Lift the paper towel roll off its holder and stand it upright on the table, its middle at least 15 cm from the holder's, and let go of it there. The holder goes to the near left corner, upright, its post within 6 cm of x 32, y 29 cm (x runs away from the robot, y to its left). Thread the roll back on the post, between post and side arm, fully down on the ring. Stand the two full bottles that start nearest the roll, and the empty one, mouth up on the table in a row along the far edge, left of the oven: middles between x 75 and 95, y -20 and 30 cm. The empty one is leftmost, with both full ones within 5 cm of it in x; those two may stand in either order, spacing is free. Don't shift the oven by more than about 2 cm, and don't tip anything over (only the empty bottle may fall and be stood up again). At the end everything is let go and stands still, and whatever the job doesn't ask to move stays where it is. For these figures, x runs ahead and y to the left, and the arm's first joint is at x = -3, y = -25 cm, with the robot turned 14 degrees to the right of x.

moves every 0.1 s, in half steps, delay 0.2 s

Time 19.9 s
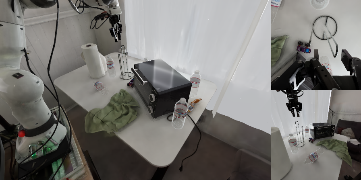C538 R466577497503600498540501592046e409495393

R519506517504512504500
R517510517504510506500
R515512517504508506500
R511512519504506506500
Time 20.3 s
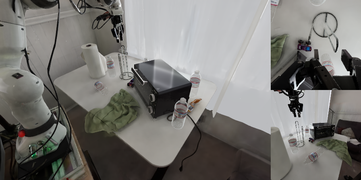C538 R469578496503600498544501590046e410496393

R507510520504506504500
R503506522504504504500
R503504522504504504500
R503504522504504504500
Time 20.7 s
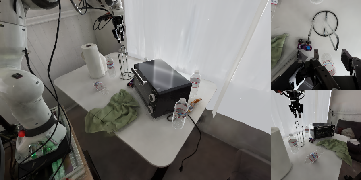C538 R471579496502600497544501590046e411496394

R503504522504504504500
R501504518504504504500
R501504514
R500502508
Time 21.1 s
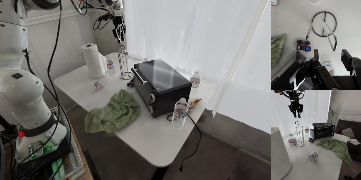C538 R471579497502600498545501589046e411497394

R498500504
hold
R496498498
R498498498
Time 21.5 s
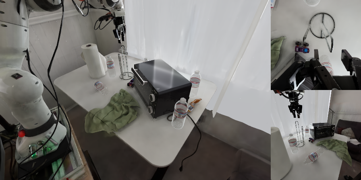C538 R471580499501600499546500589046e412498395

hold
R500498496
R500498496
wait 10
R498500496
R498502496
R498502498
